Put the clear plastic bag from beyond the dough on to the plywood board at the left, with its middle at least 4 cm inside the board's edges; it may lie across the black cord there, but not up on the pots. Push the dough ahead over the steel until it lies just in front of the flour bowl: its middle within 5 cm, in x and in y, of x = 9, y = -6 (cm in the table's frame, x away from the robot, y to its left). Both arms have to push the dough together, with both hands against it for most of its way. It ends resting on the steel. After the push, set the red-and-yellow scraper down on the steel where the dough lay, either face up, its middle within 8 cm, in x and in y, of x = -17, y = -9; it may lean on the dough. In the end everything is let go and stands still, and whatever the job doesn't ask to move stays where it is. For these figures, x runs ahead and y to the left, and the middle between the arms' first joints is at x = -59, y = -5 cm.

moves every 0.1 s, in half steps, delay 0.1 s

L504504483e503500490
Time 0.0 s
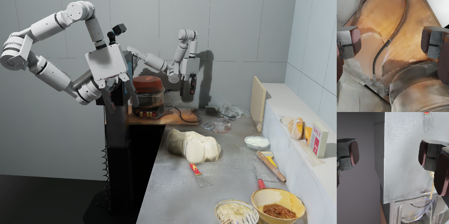C520 R451611570530595497595470489101e343539568 L540665798490600498428491431102e515622827

L516516444502494504500e512498462
L534530392506488503500e522494425
L548544350510484501500e526488390
L559554324517482492500e521482365
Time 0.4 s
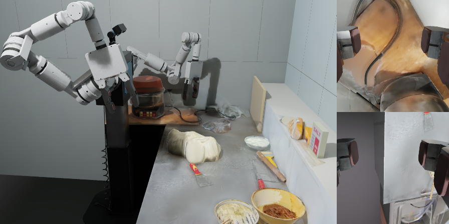C520 R451611570530595497595470489101e343539568 L546670781490599499433492426102e518621816

L568554315522484481500e513474348
L578546318525488471500e500466339
L585528328524490459500e486460341
L587504345521494451500e474460356
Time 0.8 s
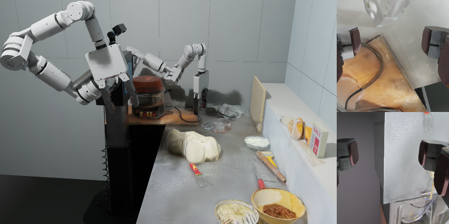C520 R451611570530595497595470489101e343539568 L562680743506599513444515418102e519616786

L580482366517500452500e468460377
L563470398512502460500e470466407
L538474439507502475500e480478444
L512488479503500492500e491490477
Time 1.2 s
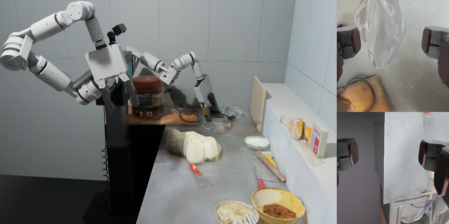C520 R451611570530595497595470489101e343539568 L577677716536591523453538420102e514609764

L502498500
hold
hold
hold
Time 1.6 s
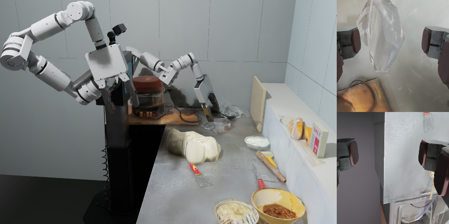C520 R451611570530595497595470489101e343539568 L579676715538590523454540420102e513609761

L505510508
L511520511
L507514507e491528493
L507514507500498500500e489532489
L507524505
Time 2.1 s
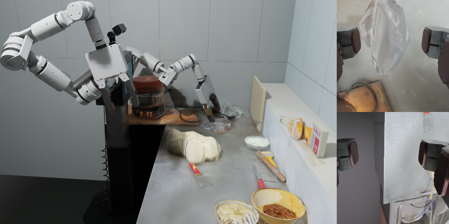C520 R451611570530595497595470489101e343539568 L581678717538589524455541420102e513611761

L505516508
L507516509502498500500
L511520509e494518497
L507514507e493518495
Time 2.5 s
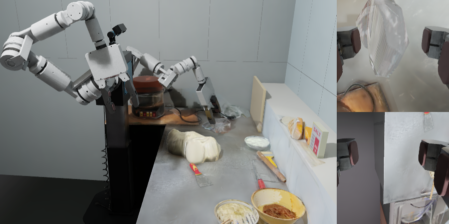C520 R451611570530595497595470489101e343539568 L583682718538589524456541420102e512614761

L505518508500498502500
L509522509
L507514507
L507514507500498500500
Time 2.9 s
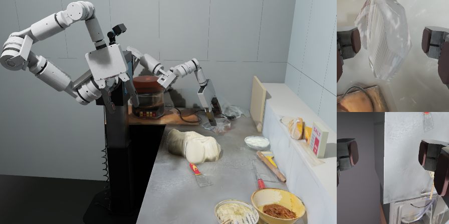C520 R451611570530595497595470489101e343539568 L584685719537589525456540420102e511617761

L511520511
L507514509
L507514509e496514500
L511520509500498500500e496516498
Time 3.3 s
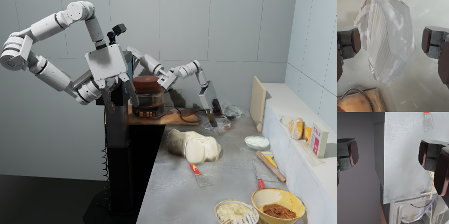C520 R451611570530595497595470489101e343539568 L586688721537589525457540419102e512618762

L505516506
L505514506
L509522507
L505518508
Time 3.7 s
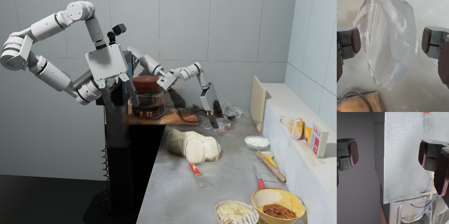C520 R451611570530595497595470489101e343539568 L588692722537590525458540419102e511620762

L505518508
L509522507
L507518507
L505516508
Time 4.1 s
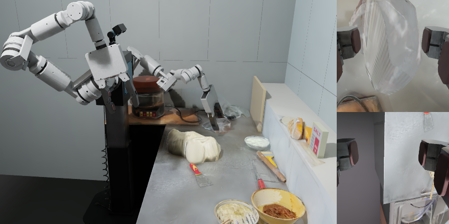C520 R451611570530595497595470489101e343539568 L590695723537590525458540419102e511622764

L507520507
L507516507
L505510506
L502506502500500500460
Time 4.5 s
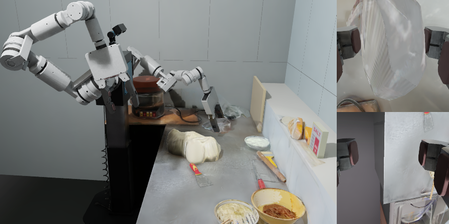C520 R451611570530595497595470489101e343539568 L591699724537590525458540419102e511624764

L500504502500500500460
L500504502500500500460
L500504502500498500460e495508494
L500504502500498500460e493508495
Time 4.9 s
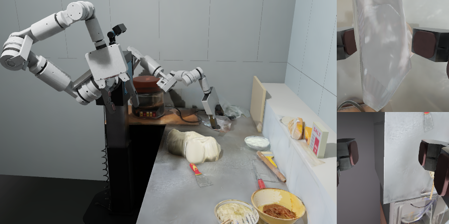C520 R451611570530595497595470489101e343539568 L592699725538589525458541419062e511624765

L498504502500500500460
L498504500500500500460
L500504502500498500460
L500498502
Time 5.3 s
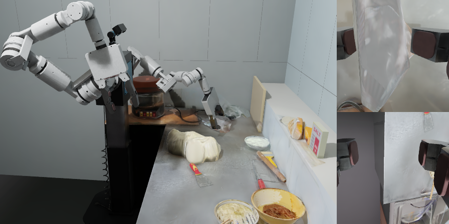C520 R451611570530595497595470489101e343539568 L592700725537589525458541419061e510625764

L500494502
L500484500
L500478500
L502474500
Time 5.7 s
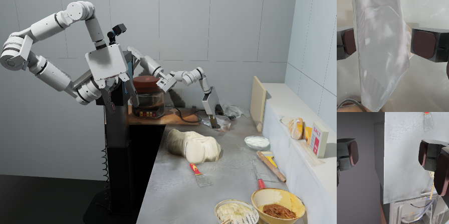C520 R451611570530595497595470489101e343539568 L592698726537589526459541419061e511624764

L500474500
L500474500
L500474500
L502474500
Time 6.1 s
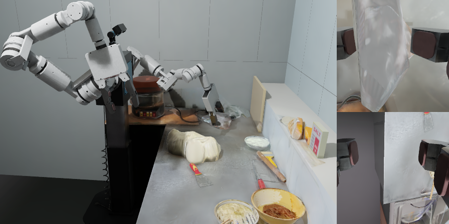C520 R451611570530595497595470489101e343539568 L592693726537589526459541418061e511621764

L502474500
L500474500
L500474500
L502484500
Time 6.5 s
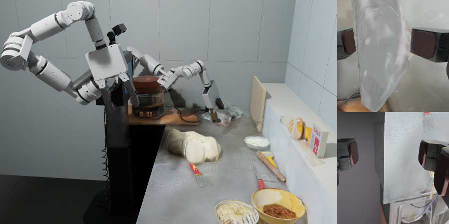C520 R451611570530595497595470489101e343539568 L592687725537589526459541418061e512618763

L502496500
hold
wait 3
L495500509500496500490e498506500
L480496536500484500490e494524505
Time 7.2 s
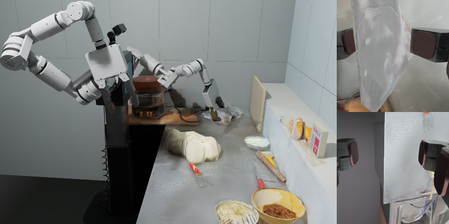C520 R451611570530595497595470489101e343539568 L592686726537589526459541418061e512618763

L458496573500470498490e489548509
L435500606498454498490e483570514
L414504632496442498490e475578515
L392508651496432500490e470582515
